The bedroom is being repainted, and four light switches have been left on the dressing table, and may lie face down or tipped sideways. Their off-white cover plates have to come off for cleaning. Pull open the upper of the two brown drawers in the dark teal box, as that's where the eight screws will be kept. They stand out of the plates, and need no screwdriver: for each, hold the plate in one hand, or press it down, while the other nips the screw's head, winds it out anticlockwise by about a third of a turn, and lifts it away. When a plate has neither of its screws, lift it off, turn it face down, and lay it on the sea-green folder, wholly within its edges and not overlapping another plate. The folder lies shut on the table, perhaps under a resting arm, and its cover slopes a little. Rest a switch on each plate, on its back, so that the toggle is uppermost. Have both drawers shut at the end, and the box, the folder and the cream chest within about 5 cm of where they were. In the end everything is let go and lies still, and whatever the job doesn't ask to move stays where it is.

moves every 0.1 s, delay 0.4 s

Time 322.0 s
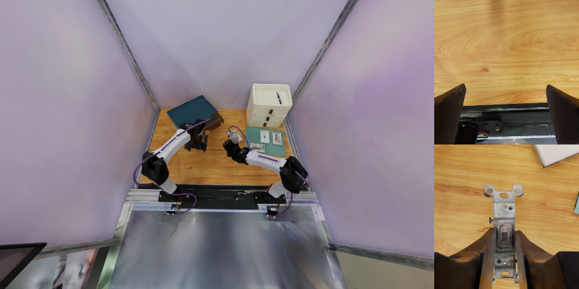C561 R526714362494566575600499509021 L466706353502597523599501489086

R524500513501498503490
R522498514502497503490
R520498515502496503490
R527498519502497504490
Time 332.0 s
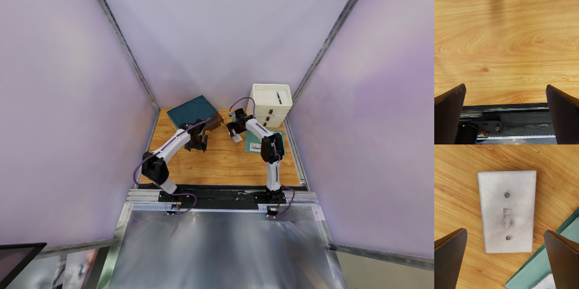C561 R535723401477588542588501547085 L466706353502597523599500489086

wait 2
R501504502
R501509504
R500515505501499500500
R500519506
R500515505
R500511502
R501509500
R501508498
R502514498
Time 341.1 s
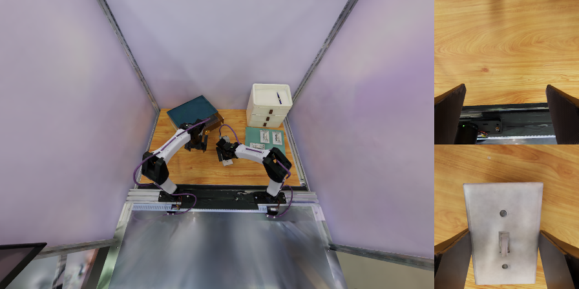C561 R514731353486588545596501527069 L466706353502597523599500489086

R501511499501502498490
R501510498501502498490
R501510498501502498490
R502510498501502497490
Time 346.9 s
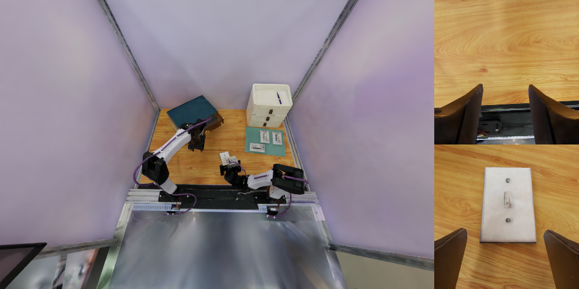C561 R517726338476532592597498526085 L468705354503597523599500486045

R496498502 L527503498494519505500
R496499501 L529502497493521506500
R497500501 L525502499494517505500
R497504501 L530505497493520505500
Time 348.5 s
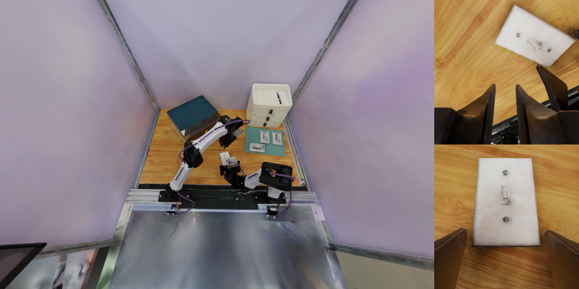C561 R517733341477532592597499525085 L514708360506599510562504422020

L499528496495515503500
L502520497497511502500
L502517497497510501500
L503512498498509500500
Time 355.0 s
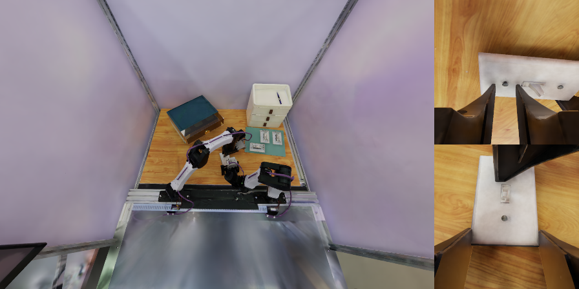C561 R517733341476532592597499525070 L513732356498600498532499405012

L501505501
L501505501500492500496
L500504501500484500496
L500503501500476500496
L500503501500471500496
L499503501499469500496
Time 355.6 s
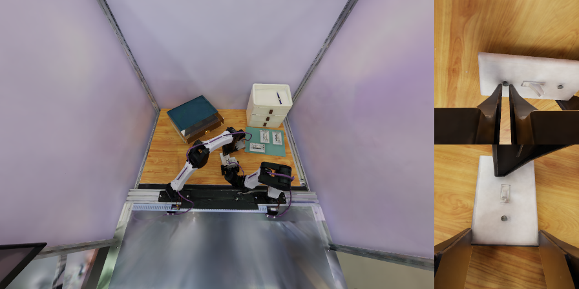C561 R517733341476532592597499525070 L513732357498600499533500405005

L499502501499468501496
L499501501499467501496
L499501501499467501496
L498501501500467500496
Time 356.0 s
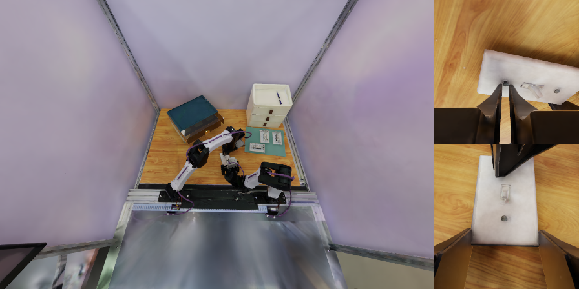C561 R517733341476532592597499525070 L513732357498600499552500415005

L498501501500467500496
L498501501500467500496
L498501502500467501496
L498501502500467501496
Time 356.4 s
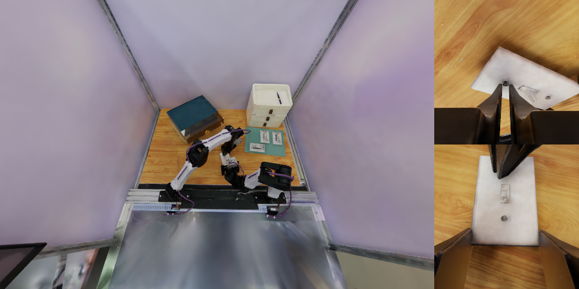C561 R517733341476532592597499525070 L513732357498600499574500433005

L497501502501467501496
L497501502501467501496
L497501502501466501496
L497501502501467501496
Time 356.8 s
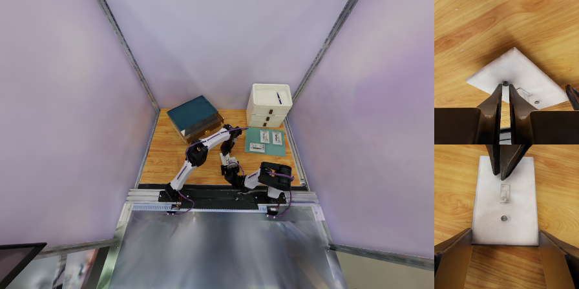C561 R517733341476532592597499525070 L513732357499600498588500453005

L497501502501467501496
L497501502501467501496
L496501501501467501496
L496501501501467502496
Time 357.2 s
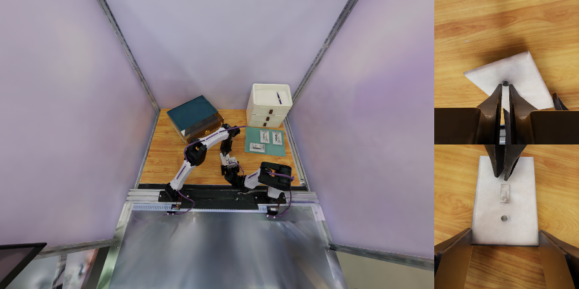C561 R517733341476532592597499525070 L513732357499600497598500480005

L496501501501466502496
L496502501501466502496
L496502500501466502496
L496502500501467502496
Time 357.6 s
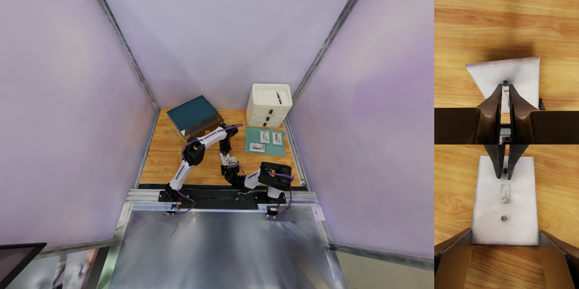C561 R517733341476532592597499525070 L513732357501600497599500512005

L496503500500467502496
L496503500500467502496
L496503500500467502496
L496503500500467503496
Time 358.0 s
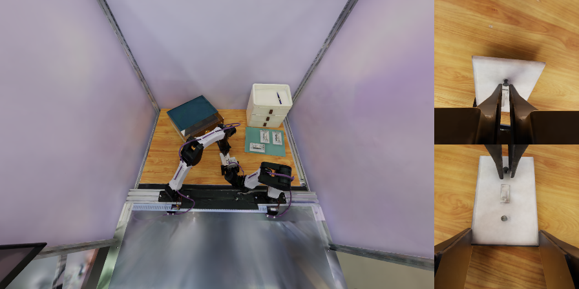C561 R517733341476532592597499525070 L513732357501600498592500540005

L495503500500467503496
L495501500500475503496
L495499500501483502496
L495496500501490502496
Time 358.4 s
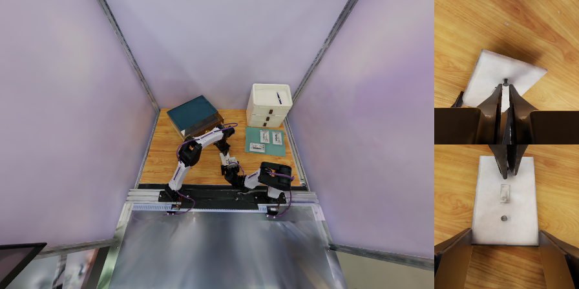C561 R517733341476532592597499525070 L513732357502600498578500562005

L495492500501494502496
L495488500501496502496
L495483500501497502496
L495475500501498502496
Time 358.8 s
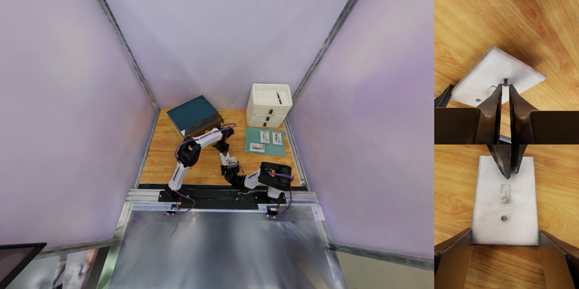C561 R517733341476532592597499525070 L513732357502600497564501577005

L496468501
L496470501
L495477500
L494483499
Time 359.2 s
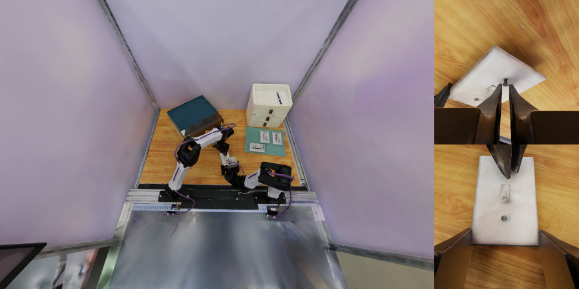C561 R517733341476532592597499525070 L513731357501600497561501579005

L493485498
L494485499
L494485500
L495486500
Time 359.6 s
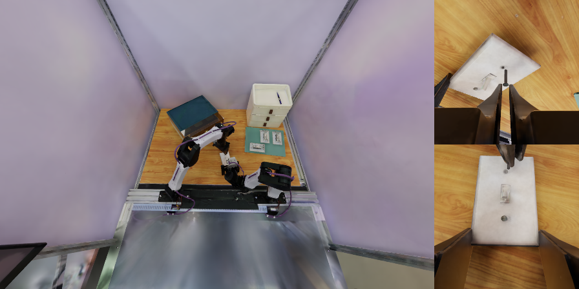C561 R517733341477532592597499525070 L514727358502600498561501579005

L496488501
L497490501
L498491502
L500492502503500499496
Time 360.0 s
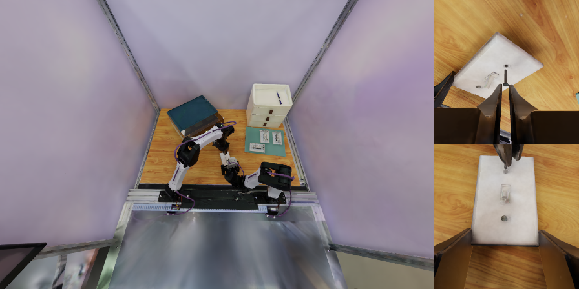C561 R517733341477532592597499525070 L513726357501600496561502580005

L501493502
L501496502
hold
L501504501
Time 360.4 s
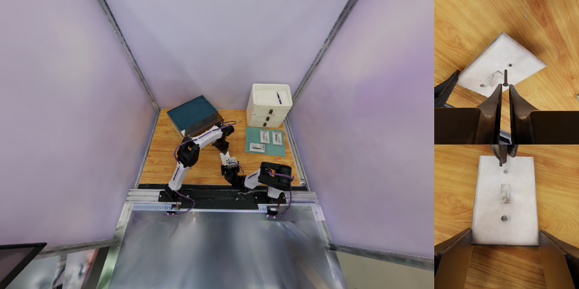C561 R517733341477532592597499525070 L512725357499600497560503580005

L501504500
L501504500
L500504500
L500504500
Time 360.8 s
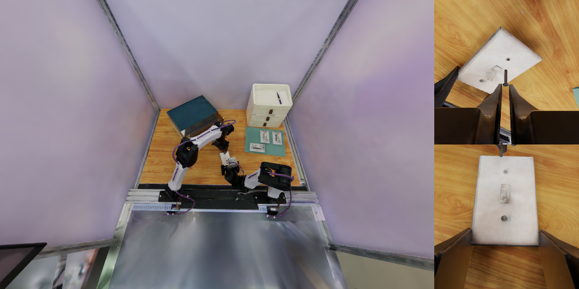C561 R517733341477532592597499525070 L512723358500600499560501580005

L500504499
L500504499
L500504499
L499504499
L499504499
L499495498500505501496
L499486498502510501496
L495475503504518501496
L490464508506524500496
L484459512507529500496
L477460513507531501496
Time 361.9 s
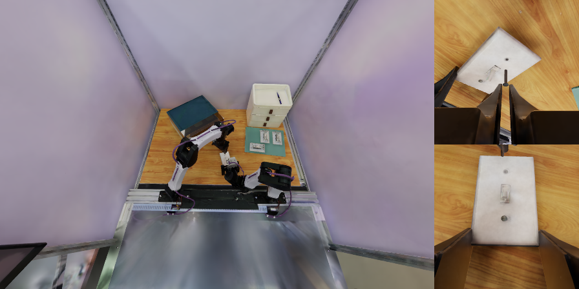C561 R517733341477532592597499525070 L512723358500600499561500579005

L469460516507532502496
L466459519508532502496
L466458519509533501496
L467458518509533501496
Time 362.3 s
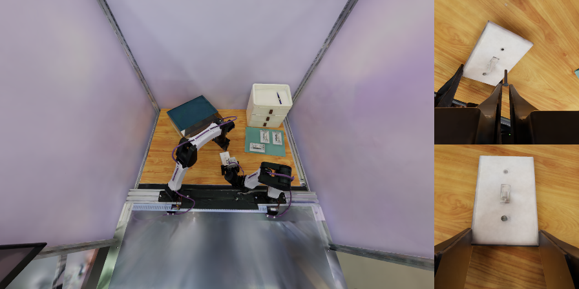C561 R517733341477532592597499525070 L511714360502600505577495563005

L468457517509533500496
L468456518510533500496
L468457517510534500496
L469458516510534500496
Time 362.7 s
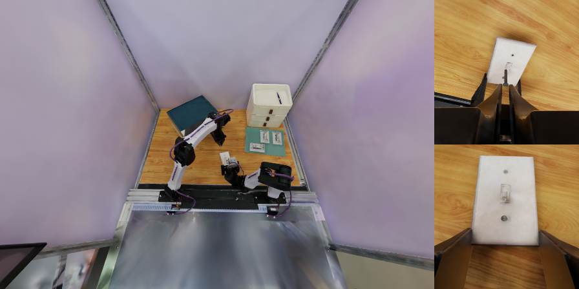C561 R517733341477532592597499525070 L502706366503600509591493540005

L471461515512533499496
L474464514514531497496
L474469514514530496496
L477467517517530495496
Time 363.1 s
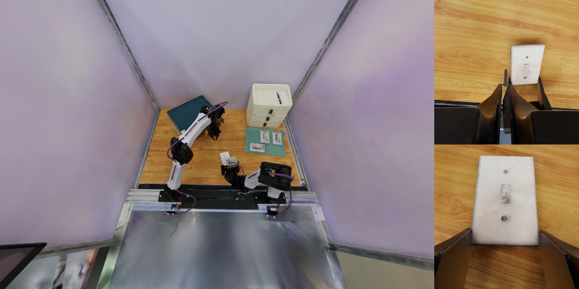C561 R517733341477532592597499525070 L494696373507598517599491513005

L478465523517531495496
L478468526516533497496
L477471528514534498496
L475474529513534499496
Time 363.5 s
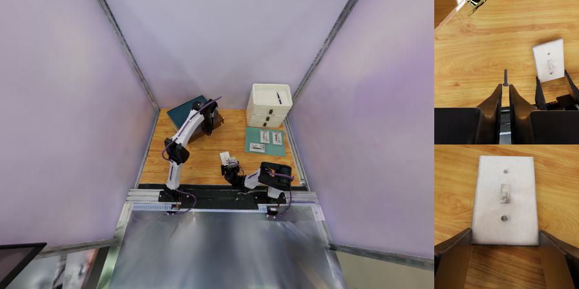C561 R517733341476532592597499525070 L484689376512596523599491487005

L473486527510535501496
L472499525507535503496
L476513521506536504496
L480520520507536503496
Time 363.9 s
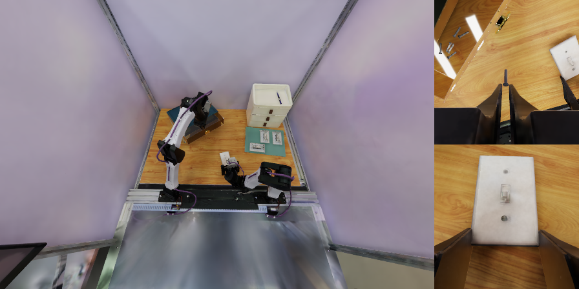C561 R517733341476532592597499525070 L475679384521592534592494461005

L489524516505533501496
L496518515505530499496
L503508515505523497496
L506512512502517497496
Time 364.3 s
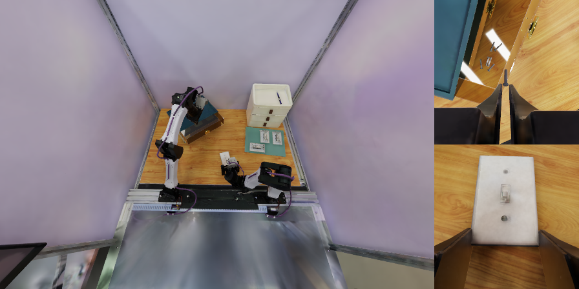C561 R517733341476532592597499525070 L464682390524593529578500437005

L506527509500511497496
L506537508500508496496
L505534507501505496496
L506519511506504494496
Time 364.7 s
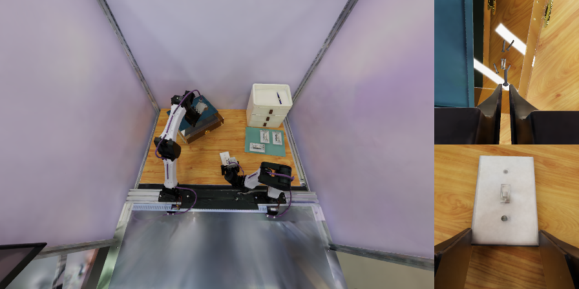C561 R517733341476532592597499525070 L461688392527593524564501423005

L508502516511503493496
L507498514511503492496
L507495512509503493496
L507497511508502493496
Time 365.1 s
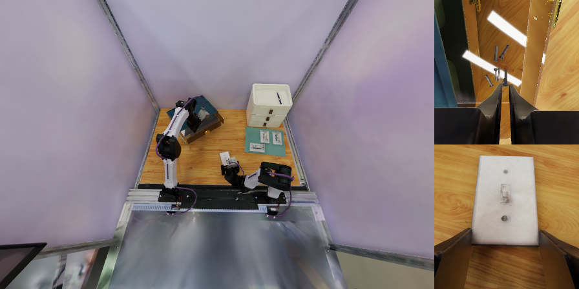C561 R517733341476532592597499525070 L461704390525596513559495420005

L507497510507502494496
L506498508506502494496
L506496508506502494496
L506493508506502494496
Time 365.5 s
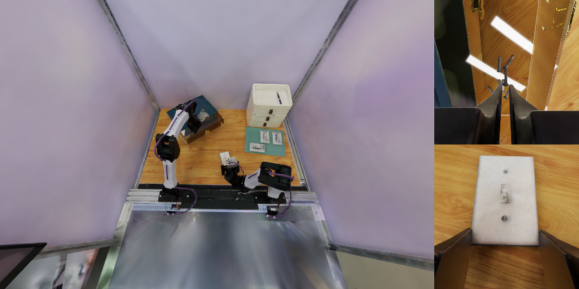C561 R517733341476532592597499525070 L461708392526595516559498419005

L506493507506502494496
L506493507506502494496
L506493506505502494496
L506492506505502494496
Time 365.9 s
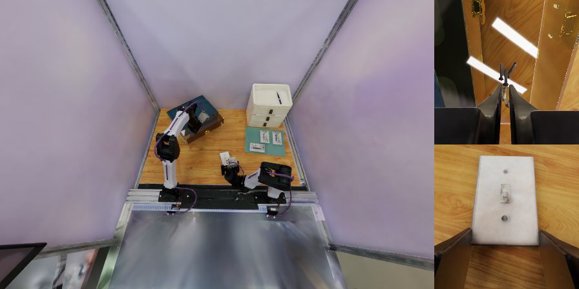C561 R517733341476532592597499525070 L461712392527595517559498419005

L506492506504502494496
L505492505504502495514
L505492505504502495514
L505492505504502495512
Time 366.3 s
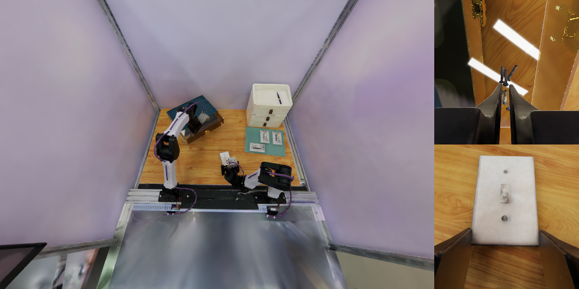C561 R517733341476532592597499525070 L461712393527595518559499419005

L505491504503502495500
L504491503503502496500
L503492502502501498500
L502495501
